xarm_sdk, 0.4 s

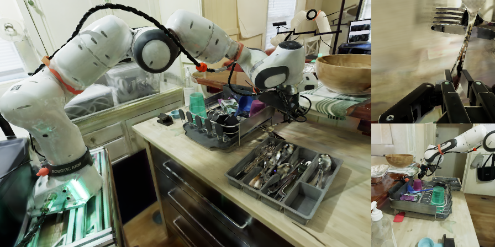R 845 -74 86, 32 19 -93, -15 98 15, 15. Camera 172 -647 495, 30 84 -44, 92 -38 -10
arm.set_servo_cartesian([845.0, -73.9, 85.9, 171.0, 19.7, -174.3])
arm.set_gripper_position(149)

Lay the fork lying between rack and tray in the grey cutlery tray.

arm.set_servo_cartesian([824.1, -84.8, 92.4, 171.4, 20.1, -172.7])
arm.set_gripper_position(0)
